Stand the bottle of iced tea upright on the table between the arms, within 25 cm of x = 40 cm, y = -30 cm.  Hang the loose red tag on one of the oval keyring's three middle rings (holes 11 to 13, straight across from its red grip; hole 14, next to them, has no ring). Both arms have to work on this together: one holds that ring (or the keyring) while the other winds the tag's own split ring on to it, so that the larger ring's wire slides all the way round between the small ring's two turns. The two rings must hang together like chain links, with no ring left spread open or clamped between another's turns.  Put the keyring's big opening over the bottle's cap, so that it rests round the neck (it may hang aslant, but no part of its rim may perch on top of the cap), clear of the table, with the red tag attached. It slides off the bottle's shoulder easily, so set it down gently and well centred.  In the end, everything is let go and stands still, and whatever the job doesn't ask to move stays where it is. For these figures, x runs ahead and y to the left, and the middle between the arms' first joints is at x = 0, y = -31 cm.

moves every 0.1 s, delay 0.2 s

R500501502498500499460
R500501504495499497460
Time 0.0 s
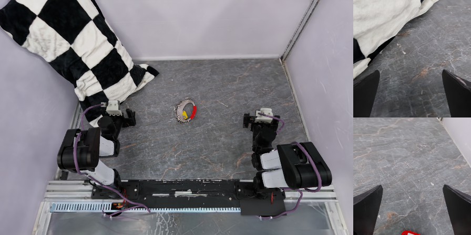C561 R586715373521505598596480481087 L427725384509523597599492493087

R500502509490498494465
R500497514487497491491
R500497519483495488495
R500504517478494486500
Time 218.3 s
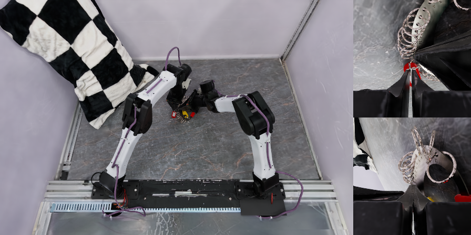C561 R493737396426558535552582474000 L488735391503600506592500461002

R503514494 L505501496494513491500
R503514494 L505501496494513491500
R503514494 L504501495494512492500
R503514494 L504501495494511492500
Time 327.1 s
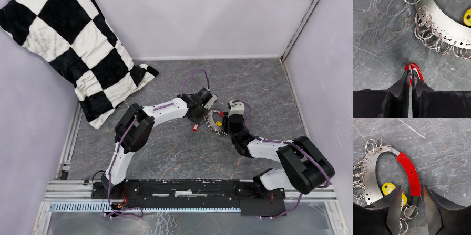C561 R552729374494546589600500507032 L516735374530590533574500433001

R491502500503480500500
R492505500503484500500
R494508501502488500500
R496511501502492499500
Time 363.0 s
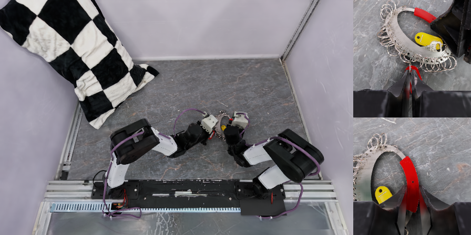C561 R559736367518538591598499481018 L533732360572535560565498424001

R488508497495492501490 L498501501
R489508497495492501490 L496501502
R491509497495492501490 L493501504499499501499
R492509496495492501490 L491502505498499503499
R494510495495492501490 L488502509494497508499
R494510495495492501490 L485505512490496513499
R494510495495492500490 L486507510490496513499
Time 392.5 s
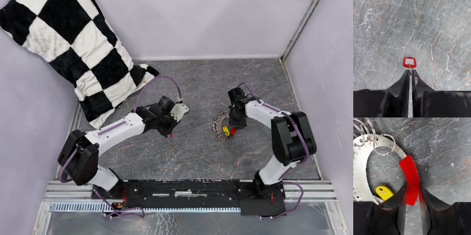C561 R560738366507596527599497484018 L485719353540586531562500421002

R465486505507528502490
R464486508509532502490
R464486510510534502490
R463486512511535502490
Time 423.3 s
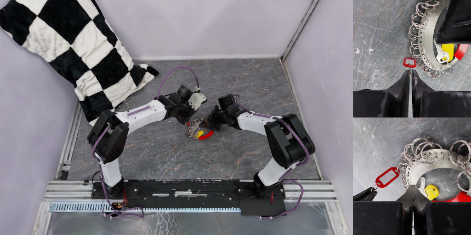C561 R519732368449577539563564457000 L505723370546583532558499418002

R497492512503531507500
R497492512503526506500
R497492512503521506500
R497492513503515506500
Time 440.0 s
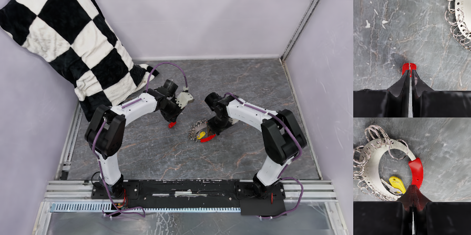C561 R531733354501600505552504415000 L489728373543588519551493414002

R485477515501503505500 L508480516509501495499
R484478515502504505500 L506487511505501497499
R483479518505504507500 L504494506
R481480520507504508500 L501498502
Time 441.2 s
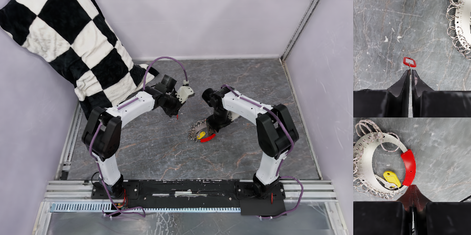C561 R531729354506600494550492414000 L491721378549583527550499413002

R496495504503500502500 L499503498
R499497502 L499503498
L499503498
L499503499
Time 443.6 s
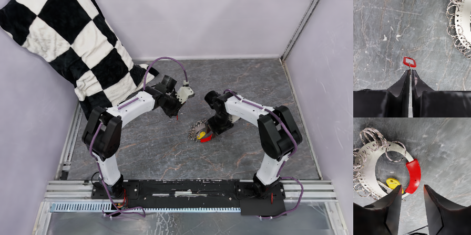C561 R531734355501600499553499415032 L491722378548584526550499413002

R507518495
R507517495
R507515494497500498500
R508514494497500498500
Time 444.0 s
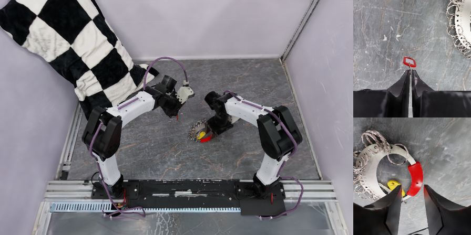C561 R531735355500600500553501415032 L491722378548584526550499413002

R508514494497500498500
R508514493496500498500
R507512494497500498500
R504508497
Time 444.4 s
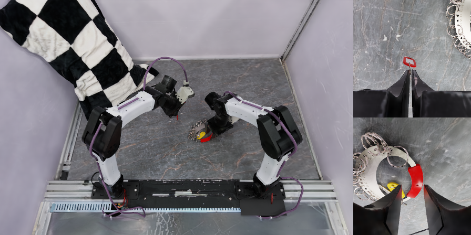C561 R531736355500600500553500415032 L491722378548584526550499413002

R502505498
hold
hold
hold
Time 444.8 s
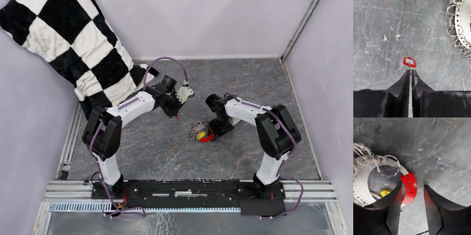C561 R533739354501600498554498416032 L491722378548584526550499413002

hold
R500501500
R500502500
hold
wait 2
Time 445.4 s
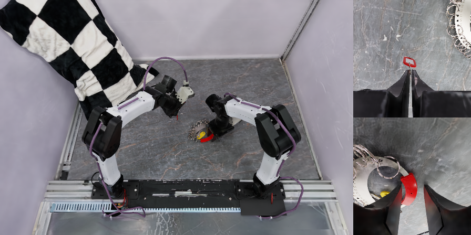C561 R533739354501600498554498416032 L491722378548584526550499413002

hold
R500500501500500500468
R500500501500500500468
R500500500500500500480
R500500500500500500483
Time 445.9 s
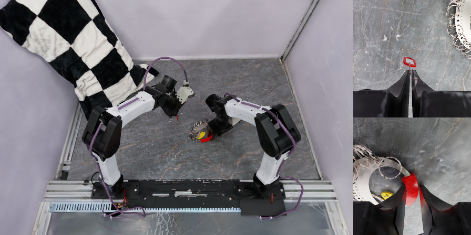C561 R532739354501600499554498416019 L491722378548584526550499413002

R500500500500500500483
R500500500500500500483
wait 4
R500499500498500499490 L501500499
R501498499497500498490 L502500498501500499499
R501495499494500497490 L504500494
R501493497492500496490 L505500491502499498499
R502491495489500494490 L507500487502499497499
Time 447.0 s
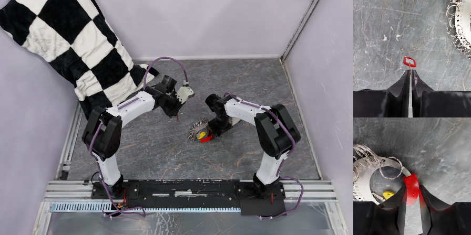C561 R532739354501600498554498416018 L491722378548584526550498413002

R504489493487501493490 L508498484503500497499
R505487490486501492490 L509491486505499496499
R507487488485501492490 L510487489506499495499
R508487486484500492490 L510487490507499495499
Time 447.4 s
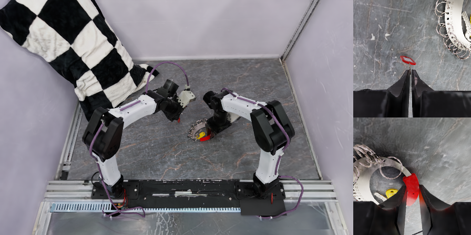C561 R532737355505599490554489416018 L493725373549584524550496413002

R508487485484501492490 L509488491506499495499
R509489484486501493490 L506490493506498497499
R509490482486501493490 L505490495505498497499
R510490481485501493490 L504490496506498497499
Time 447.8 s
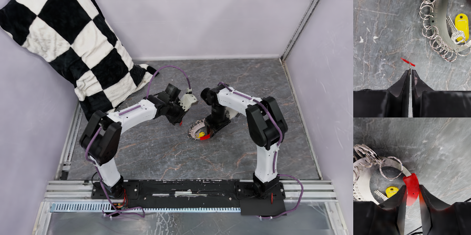C561 R532735356510598482553479418018 L496724369551582525549496413002

R509490482485501493490 L504491496505498497499
R509489481484501492490 L503491496505499497499
R510489479483501492490 L503490497505499497499
R511489478484501492490 L501490499505499498499
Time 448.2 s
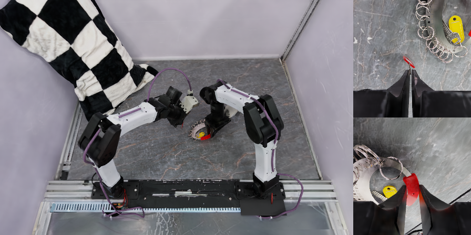C561 R532734355514596475552472419018 L498724367552581526550496413002

R511490478485501493490 L500490500505499498499
R510491479487500494490 L500491501505499498499
R508491483490500495490 L500491501505499498499
R506492486492500496490 L499491501505499499499
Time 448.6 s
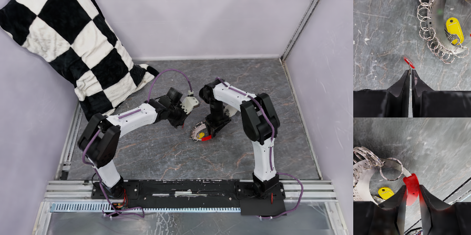C561 R533733353518593467550463422018 L498724366553580527550496413002

R505492488493501497490 L500491501504499499499
R504492490494501497490 L501494502503499499499
R503493492495500498490
R501494495497500499490 L499503500
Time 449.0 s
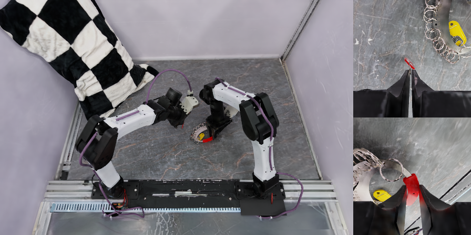C561 R535732351520591463549458424018 L498721366554579530550499414002

R500496497 L499503499
R499497500 L500502499
R498498502 L500502499
R497498502
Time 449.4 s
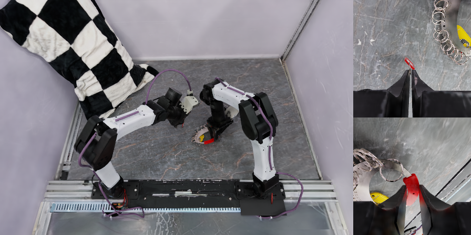C561 R536731349522588459548454426018 L498721367554578531551500414002

R497499502
R498499502
R498499502
R498499502
R498499502
R498499502
R499499502
R499500502503500501490 L501501499
R499500502504500502490 L502501499
R500501500508500504490 L504501499499501501499
R501502498510501505490 L506500500
R503504495512500506490 L508500501498501502499
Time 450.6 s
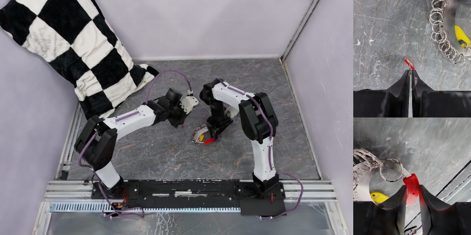C561 R535731349521590461549456425018 L499721366554578531551499414002

R501507498514500507490 L509499502498501503499
R500512500515500507490 L510497503498500503499
R500514502515500507490 L510495502499500503499
R499515504516501508490 L509496501499500503499
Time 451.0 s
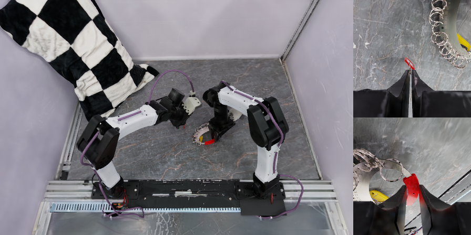C561 R536731347515595471551467420018 L501722366554579529549499413002

R498515505516501508490 L508497501498500504499
R498514505516500507490 L508498502498500504499
R497513507516500507490 L508498502498500504499
R497512508514501506490 L508498502498500504499
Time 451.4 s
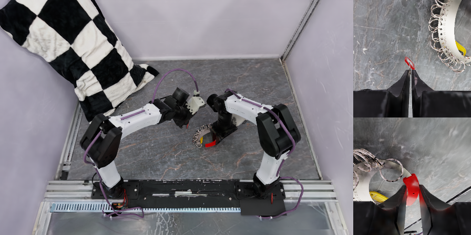C561 R537733346508598484553482417018 L504721366553580529548499412002

R497511508512501505490 L507498501498500504499
R497509508508501503490 L507498501498500504499
R498507507505500501490 L504498501498500503499
R499507505503500500490 L502499501498499503499
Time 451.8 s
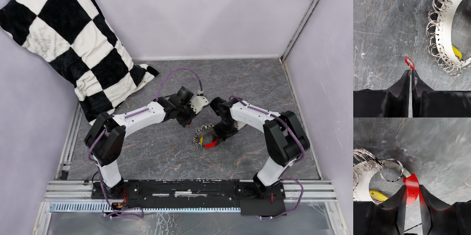C561 R537735346502600495553495416018 L507720366551581527547499412002

R500506503 L500499502
R500506503 L499499502
R501506501 L500499503
R501505500 L500499503
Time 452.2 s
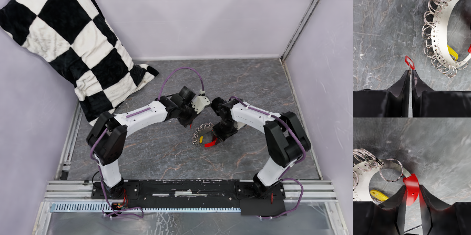C561 R536736347500600497553497416018 L508720365550582526548499412002

R502504500 L500499503
R501502500
R501502500
R501502499
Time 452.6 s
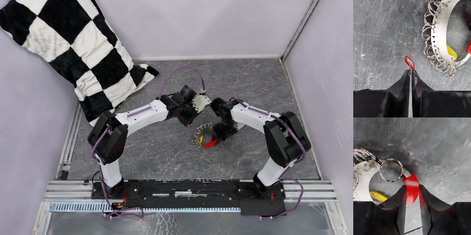C561 R537736347500600498553498415018 L508720366549583526548499412002

R500502499
R500502499
R500502498
hold
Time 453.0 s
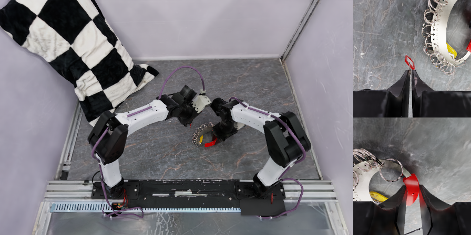C561 R537737347501600498553498415018 L508720366549583526548499412002

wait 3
R500497500
R500497500
R500497500
R499497501
R499497501
R499497501
R499497502
R499497501
R499497501
R500497501
R500498501
R500497501
R499498501
R499498501
R499498502
R499498502
R499498502 L500499501499500499499
R499498502 L500500501498499498499
L500500501495498496499
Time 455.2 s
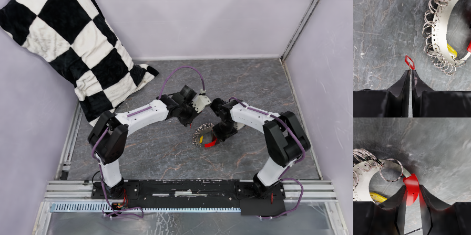C561 R537737347501600498553497415018 L508720366549583526548499412002

L500501501492497494499
L500502501488496492499
L500501501486495491499
L501501499485495490499
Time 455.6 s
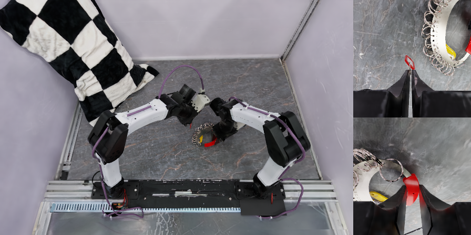C561 R536736347501600498553498415018 L508720366550583524550495413002

L502500497484495489499
L502500495484495490499
L502500495485495490499
L503499495487497491499
